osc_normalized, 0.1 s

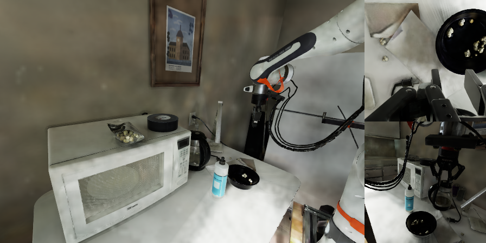R 378 -343 326, -1 0 -100, -36 93 0, 32. Camera 190 538 573, 59 -75 -30, -77 -64 5

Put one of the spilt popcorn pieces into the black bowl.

[0.007, -0.006, -0.016, 0.003, -0.001, -0.006, 0.28]
